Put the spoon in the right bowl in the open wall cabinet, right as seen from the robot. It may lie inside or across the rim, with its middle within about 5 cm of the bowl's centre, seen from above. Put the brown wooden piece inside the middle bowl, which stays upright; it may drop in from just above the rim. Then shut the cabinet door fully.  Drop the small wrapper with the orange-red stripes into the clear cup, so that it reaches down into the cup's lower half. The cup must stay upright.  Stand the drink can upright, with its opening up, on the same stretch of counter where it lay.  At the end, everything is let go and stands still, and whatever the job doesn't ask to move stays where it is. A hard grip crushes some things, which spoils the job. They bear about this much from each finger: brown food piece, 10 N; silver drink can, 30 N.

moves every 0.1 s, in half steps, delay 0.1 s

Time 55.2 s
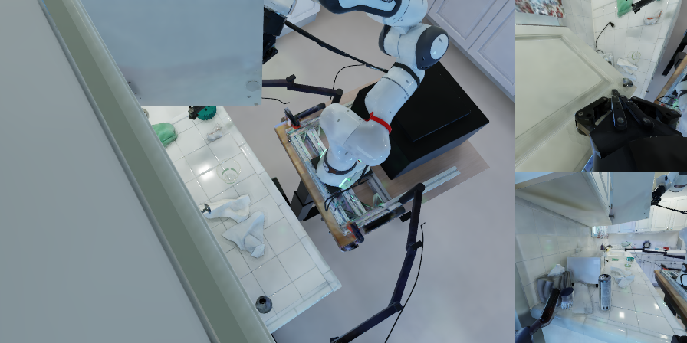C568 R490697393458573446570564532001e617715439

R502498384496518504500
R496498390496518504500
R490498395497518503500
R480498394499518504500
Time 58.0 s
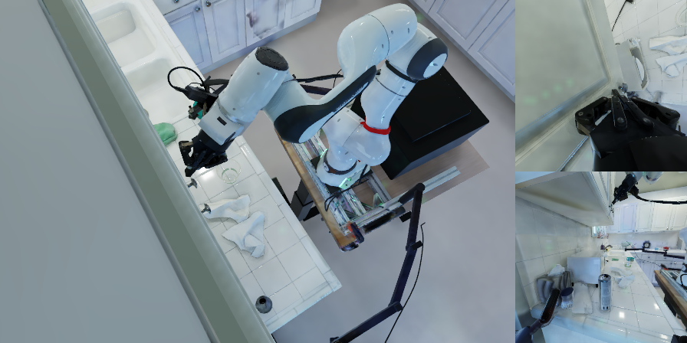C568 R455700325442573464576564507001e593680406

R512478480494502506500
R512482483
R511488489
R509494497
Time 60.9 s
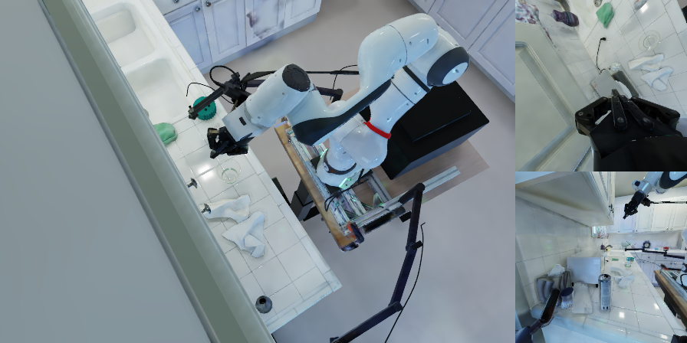C568 R466726350440579490580559485001e612687407

R456644601519556488500
R458644603516554487500
R460644606513552490500
R462644607511550492500
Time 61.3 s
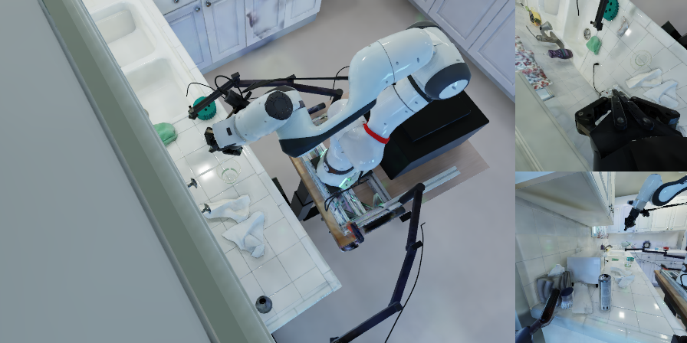C568 R461748365446583512577555468001e609683395

R467644610510546493500
R472644609510544493500
R476642610507542496500
R479642610507540499500
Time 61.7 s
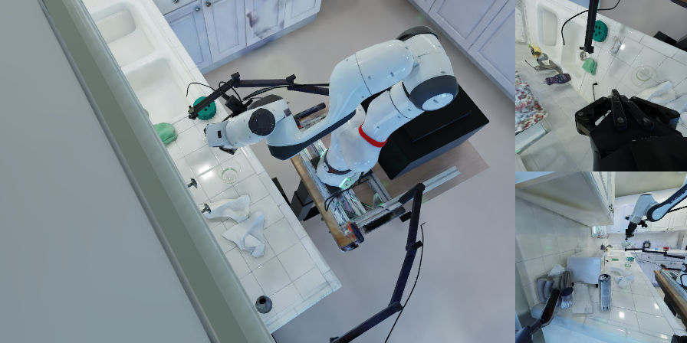C568 R459769381453584528570555454001e598678385

R481644613506538500500
R484646613503536500500
R487648613501536501500
R486648612500536503500
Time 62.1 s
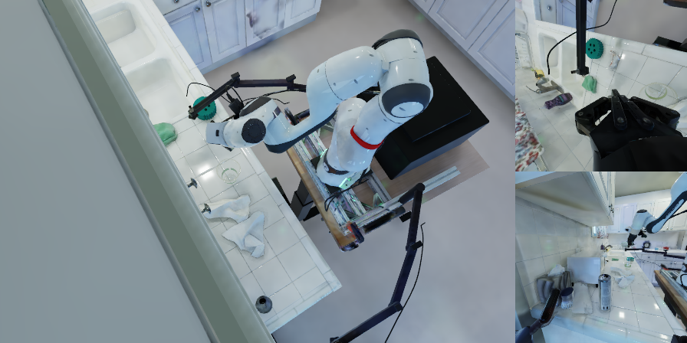C568 R458789397458582540560558445001e582675380

R474644609500532503500
R463640606499528501500
R449630597496522501500
R439626592496516501500
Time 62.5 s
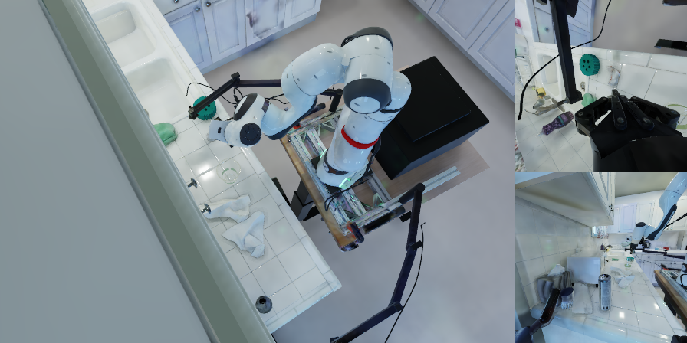C568 R459809413464580547551560438001e563676383

R439606578496510501500
R442590567497506500500
R456560546
R466536531
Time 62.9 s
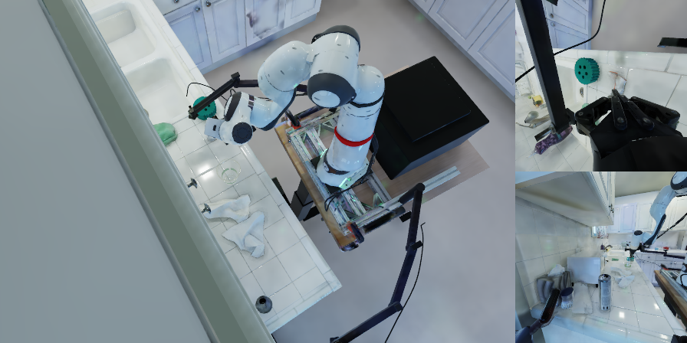C568 R454823422466581548548559435001e546681390

R474516519
R481506515
R486502514
R488504514
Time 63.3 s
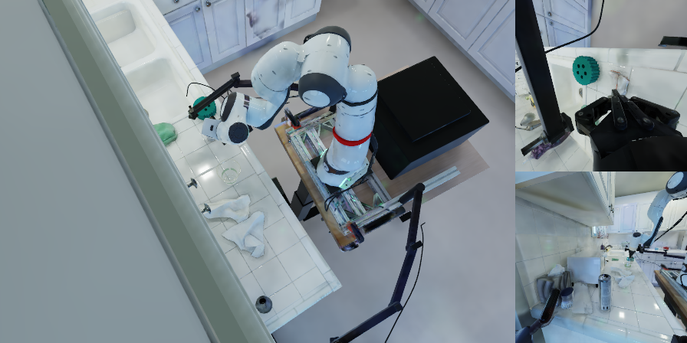C568 R452826424466581548548559435001e541684391

R490506513
R494506508
R496506504
R497504500
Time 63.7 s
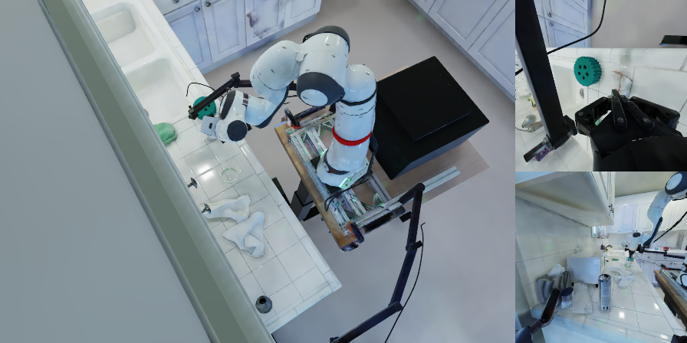C568 R451826426466581548547559434001e540684392

hold
R499498496
R500498497
hold
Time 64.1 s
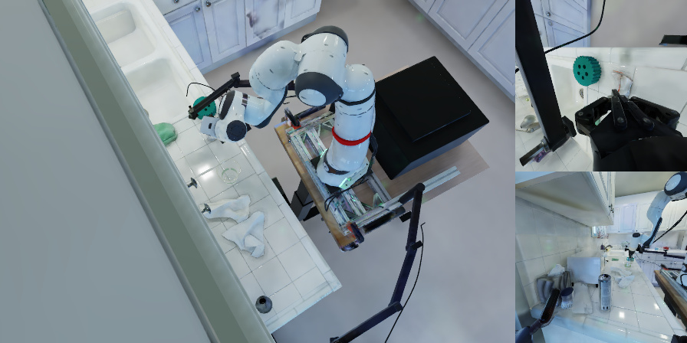C568 R450827426466581548547559434001e540685392

hold
R503496500
R503496500
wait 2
R496510513
R488522525
R481540535
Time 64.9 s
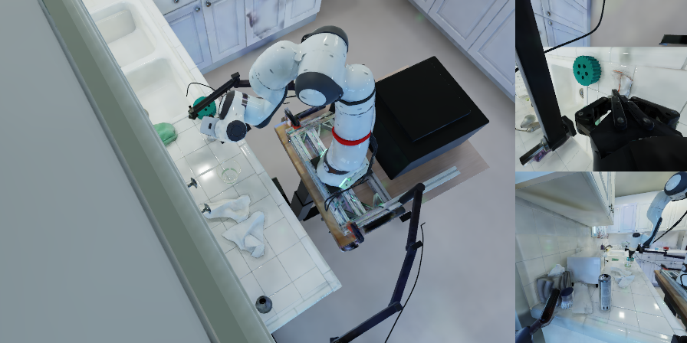C568 R450827426466581548547559434001e539685393

R475556541500502500500
R475566535
R478568527
R493554504494502494500
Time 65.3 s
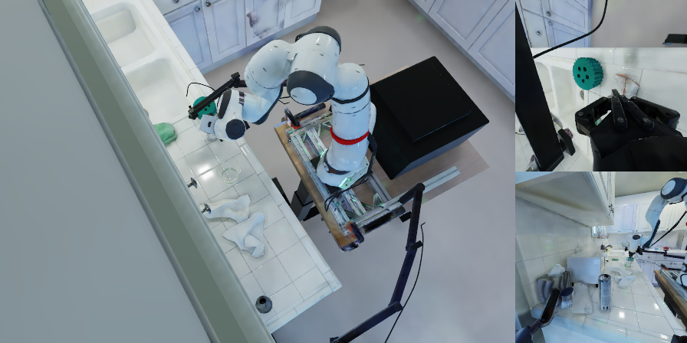C568 R448832431466580548547559434001e535688396

R506536483492500491500
R520520464486500488500
R530510448482500484500
R542504440483498480500
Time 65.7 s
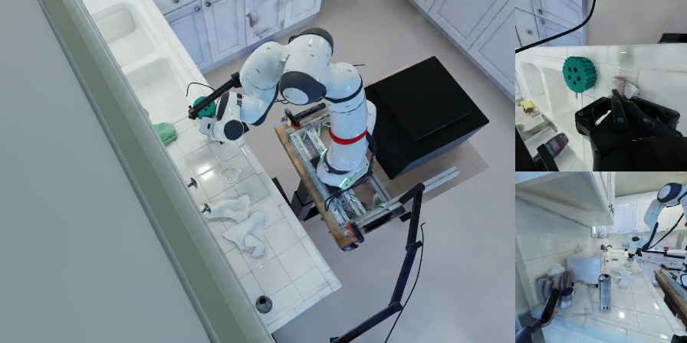C568 R449837428468584545547555431001e531691397

R549500436482498479500
R547492443485496479500
R545486451485496479500
R534474469482496476500
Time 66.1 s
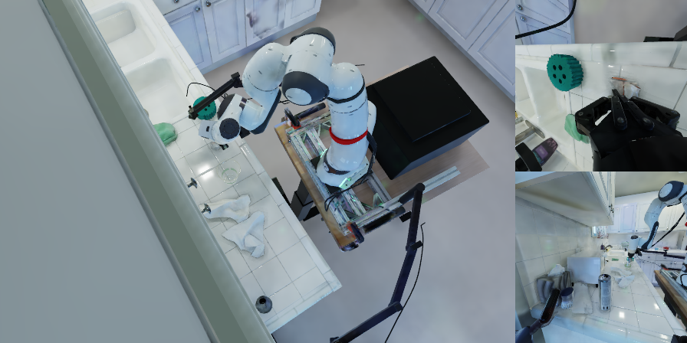C568 R453838420476590537551544426001e533689396

R523460486479496473500
R519448490476492470540
R523444489476490464540
R532446472475488463540
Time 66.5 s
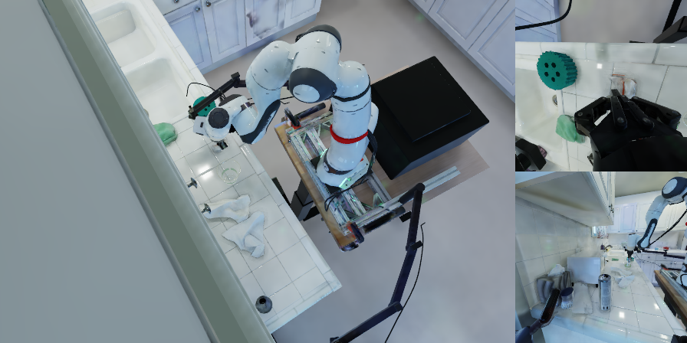C568 R454834417488596526555528422008e537687396

R533450457475486463540
R528456454476484467540
R523460458478486469540
R517474472483488477531
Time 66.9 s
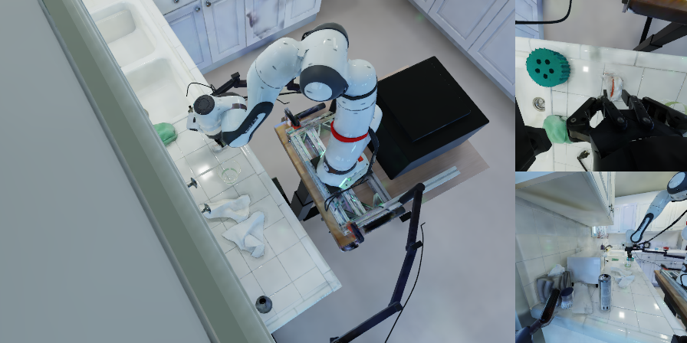C568 R457827412503599515562509422044e541684395

R512484483489492486522
R509492492493494493513
R510496493494496494500
R510498493494496494500
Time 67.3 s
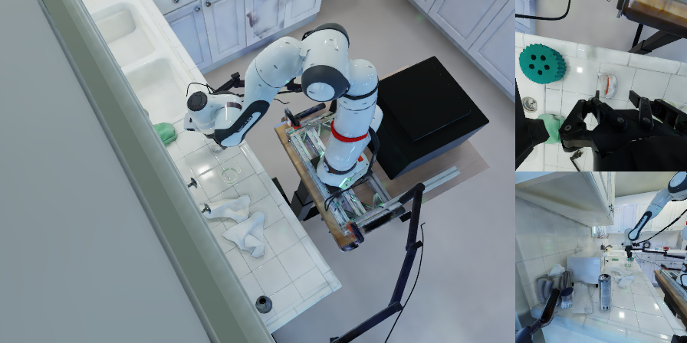C568 R457825410508599511564503424071e542684395

R510498493494496494500
R506496494496498496500
R501496499
hold
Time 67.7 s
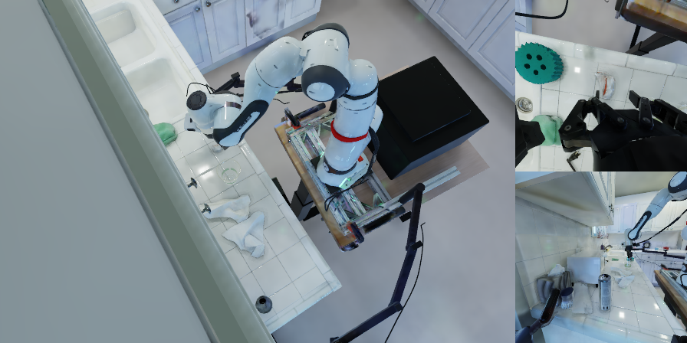C568 R459825409511599509565500424071e542684395

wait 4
R492514500
R483528500
R483554503
R486578505
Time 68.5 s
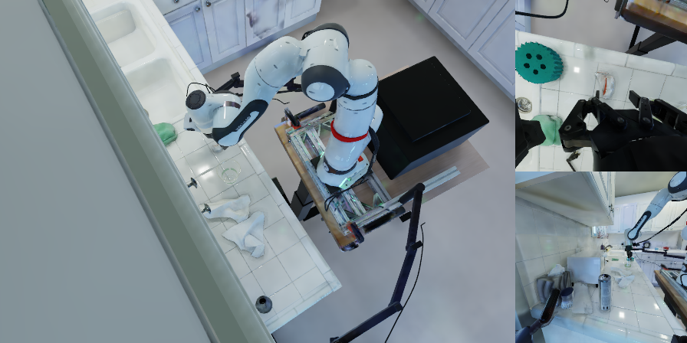C568 R458825409511599508566499425071e541684396

R489588508
R489586508
R487572507
R486558505503502506500
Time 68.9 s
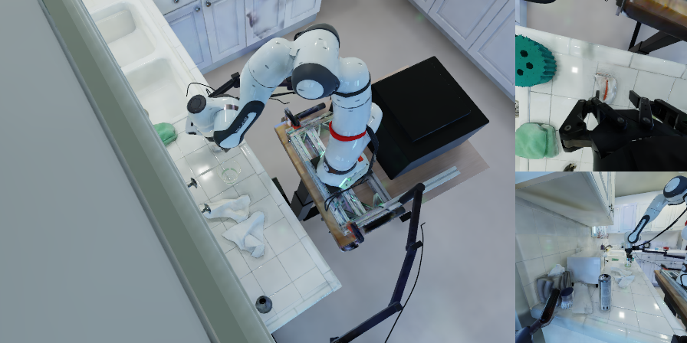C568 R459834410513599508566497425071e536688399

R484540504504502504500
R486528503504502504500
R486520503504502504500
R489520503504502504500
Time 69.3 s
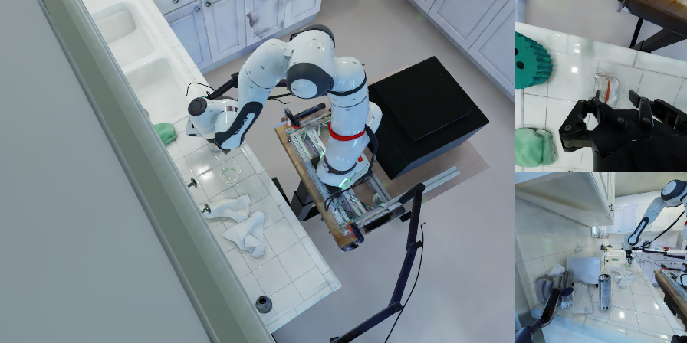C568 R459838410512599507566497425071e534690401

R489520503504502504500
R489520503504502504500
R490518501
R493516498
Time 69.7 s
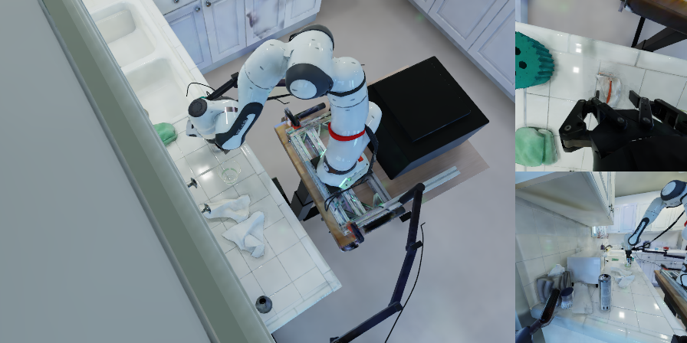C568 R458839411511599509566500425071e533690400

R497514497
R500512494
R500512494
R503512494
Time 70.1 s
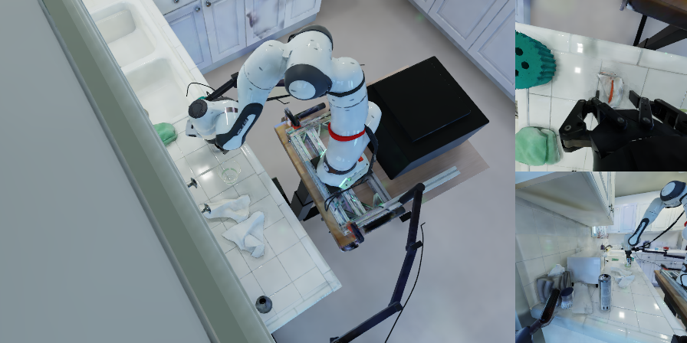C568 R457839411510599510565501424071e533690400

R503512494
R503512494
R503512494
R503512494
R503512494
R503512494
R503516494
R503518494
R503518494496498499460
R503518494496498499460
R503518494496498499460
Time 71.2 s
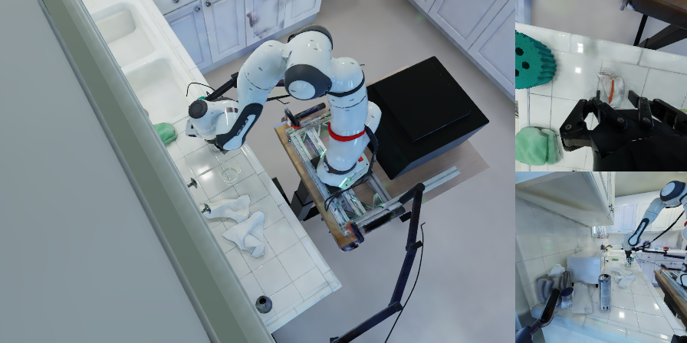C568 R457839411510599511565502424063e533690400

R503518494496498499460
R504518493496498499460
R504518493496498499462
R504518493496498499471
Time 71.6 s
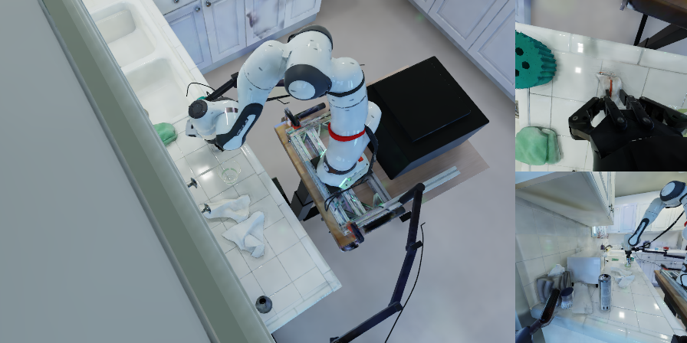C568 R457839411510599511565502424025e532690400

R504518493496498499480
R506518494497498497486
R506518494497498497486
R506518494497498497486
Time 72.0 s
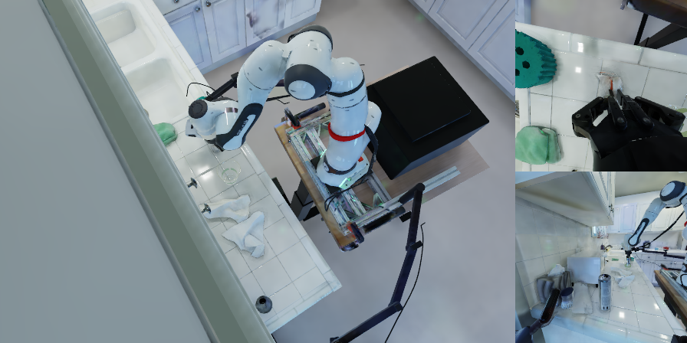C568 R456839411509599511565502424015e532691400

R506518494
R506518494
R506518494
R506518494
R506518494
R506518494
R506518494
R507518493
R506518494
R507518493
R506518494
R509518494
R509518494
R509518494
R507518496
R509518494
R509518494
R506508497497500497514
R503498497497502497509
R504498496496510499509
R509498492496518499500
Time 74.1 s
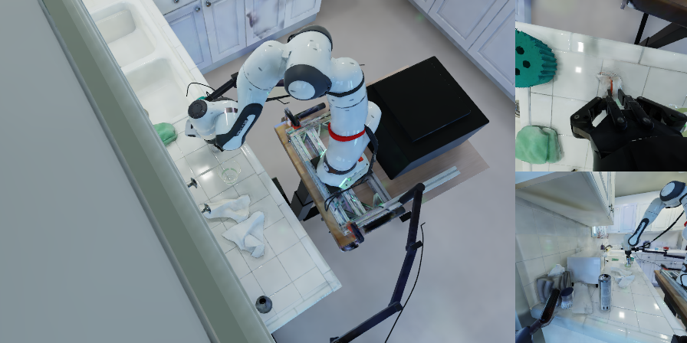C568 R456839411509599511565502424022e532691400

R510498487496528499500
R513498485496534499500
R516498482497540497500
R517496478497542497500
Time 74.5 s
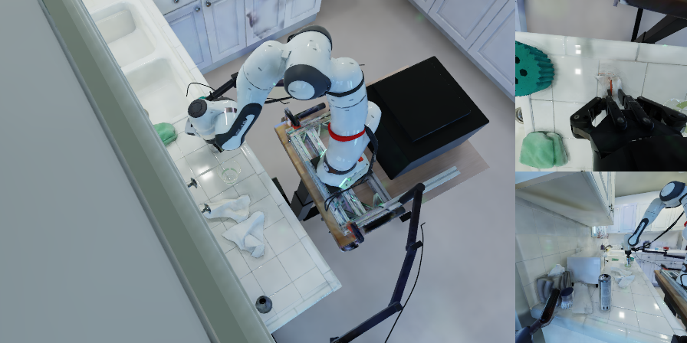C568 R456839410510599509556502417023e532691400

R520496475497542497500
R523496472497542497500
R526496475496540496500
R529496475496536496500
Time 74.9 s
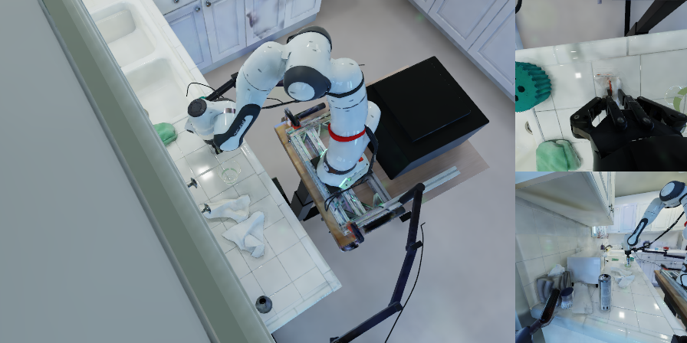C568 R456839409510599506539502408023e532691399

R529496478496526496500
R529496483497516494500
R530496485499504496540
R528496486499496496540
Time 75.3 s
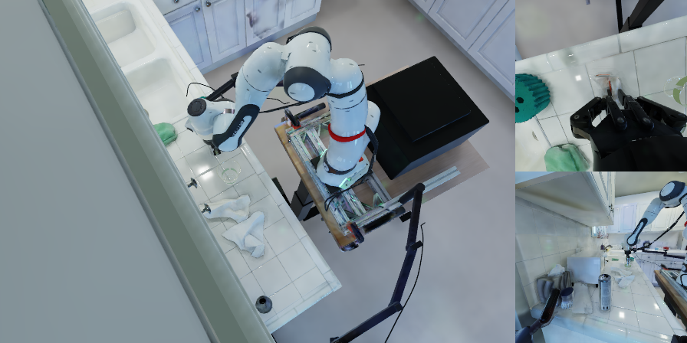C568 R456839408510599505529501404024e532691399

R528496486497490497540
R528494489497486497533
R526492495497488497524
R521490496499490499515
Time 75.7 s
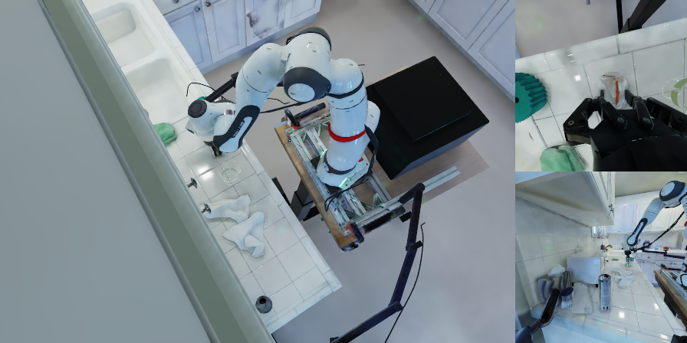C568 R457840407511599504531501405057e532691399

R517488497499494499506
R514486497
R513486499
R511486500
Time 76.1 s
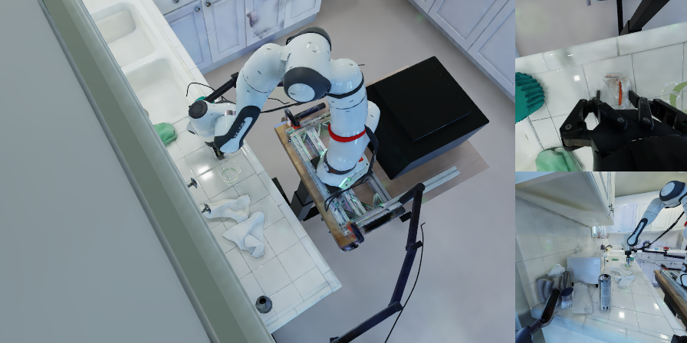C568 R458841406512599504533500406068e532691399

R511484500
R508484500
R506486500
R504492499
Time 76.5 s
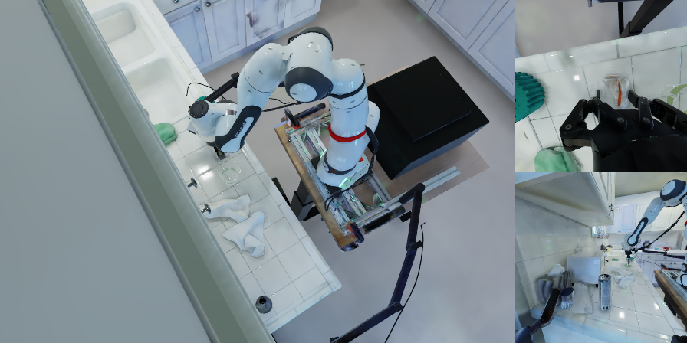C568 R459839406511599505535500406068e533690398

R501496499
hold
hold
hold
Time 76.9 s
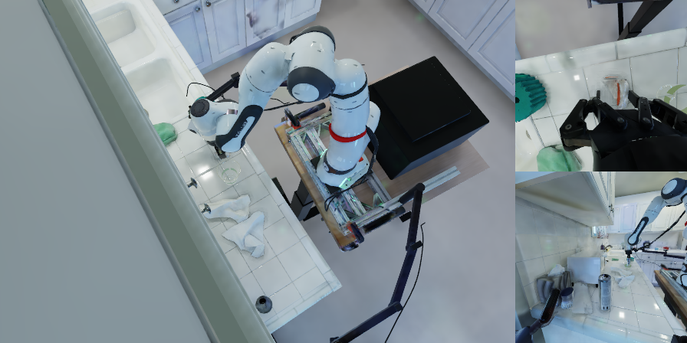C568 R459838406511599504534500406068e534689398

hold
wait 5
R493504496499498504520
R487506490497496508520
R487514490497496508517
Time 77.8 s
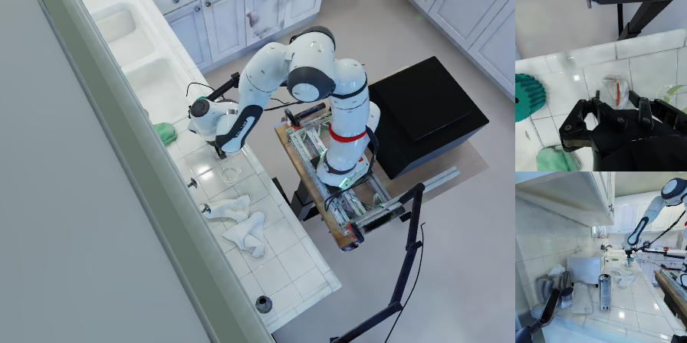C568 R459838406511599504534500406075e534689398

R490522493498496507508
R493530496
R494534497
R494528500
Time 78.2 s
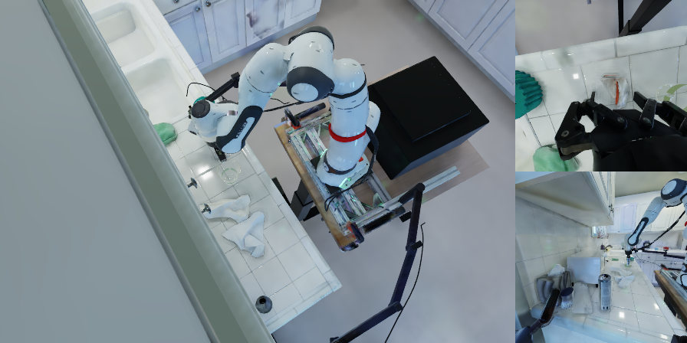C568 R459840405510599503535499406088e533689398

R493520504
R491512506
R491508508
R491508508
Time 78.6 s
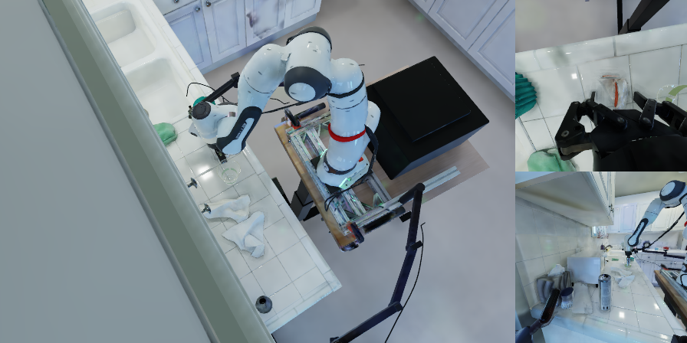C568 R459842404510599502535498407088e532690399

R491508508
R493508507
R497508503
R499504499
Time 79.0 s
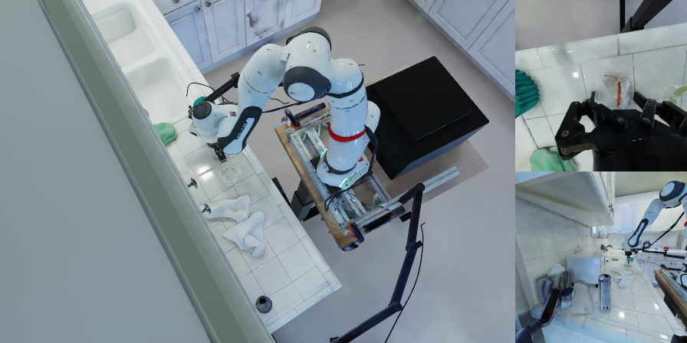C568 R458842405508600503537500407088e532691399

hold
hold
hold
hold
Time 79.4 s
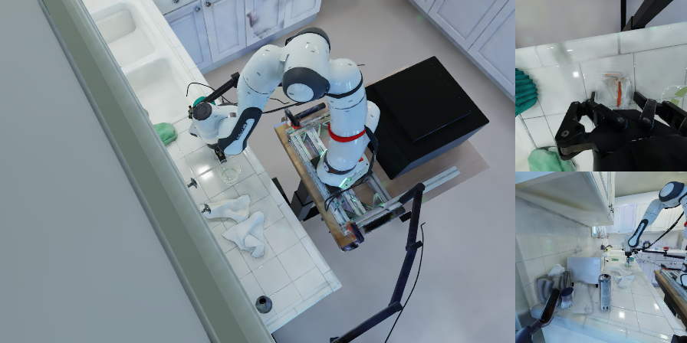C568 R458843405508600503537500407088e531691399

hold
hold
R500498503500502500491
R501498501500500500491
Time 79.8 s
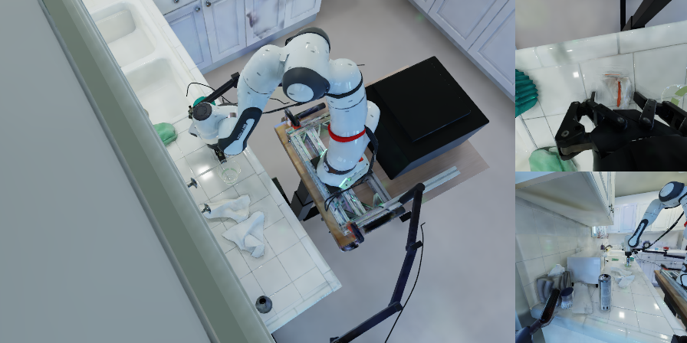C568 R458843405508600503536500407087e531691399

R501498501500500500493
hold
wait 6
R500496500500500500494
R500494500500500500494
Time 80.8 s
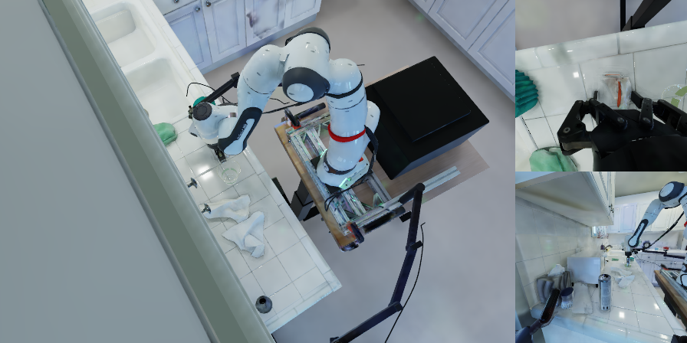C568 R458843405508600504536500407078e531691399

R500492500500500500488
R503496500499500499493
R504496499499500499487
R506490497499500499493
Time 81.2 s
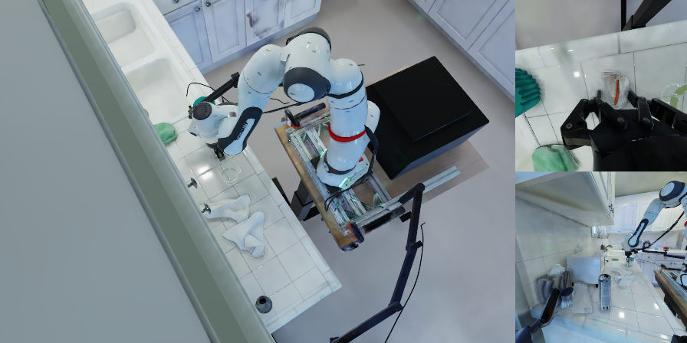C568 R457842405507600504536501407064e532691399

R507490496497500497488
R509490497497500497494
R510492496497500497460
R511492495497500497460
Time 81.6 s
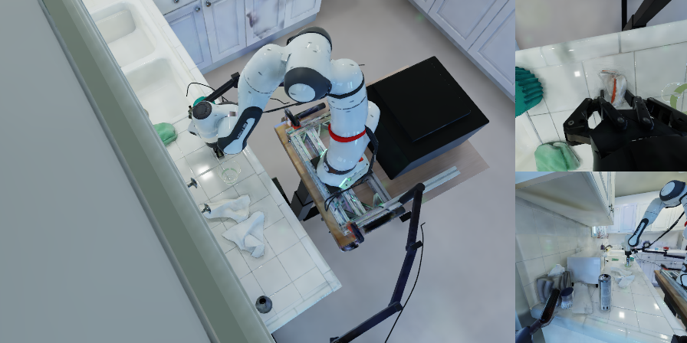C568 R457841405506600504536502407052e532690398

R510492493497500497460
R510494493497500497460
R510494493497500497460
R511496492496500496460
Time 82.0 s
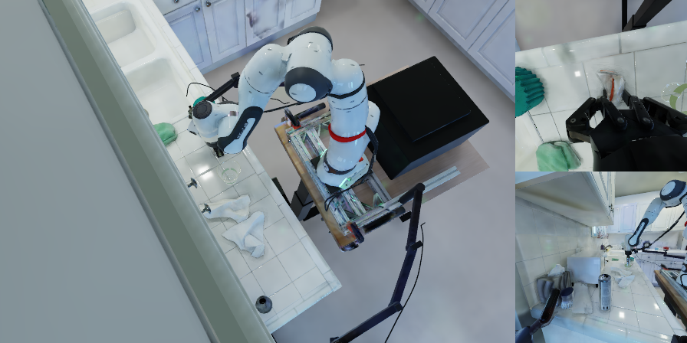C568 R457841406506600504536502407042e532690398

R509496492
R506496494
R503496497
hold
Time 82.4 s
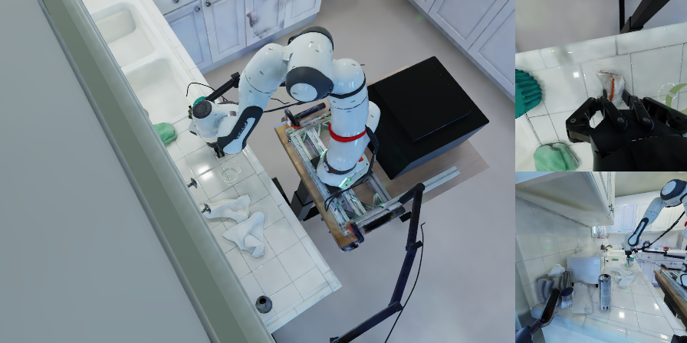C568 R458840405508600503535500406042e533690398

hold
hold
hold
R499482501
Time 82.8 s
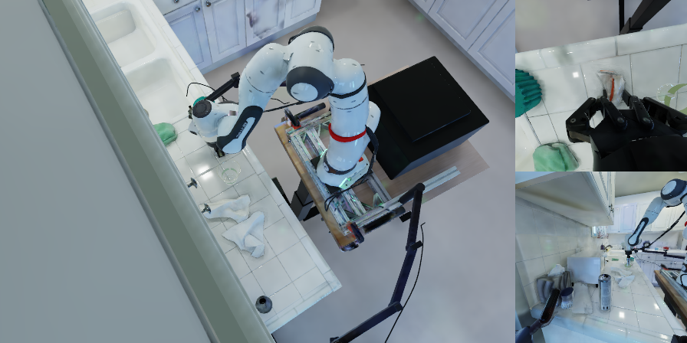C568 R458840405508600503536500407042e534689398

R499462501
R499426499503504503490
R497396497507506504490
R499378487517520512490
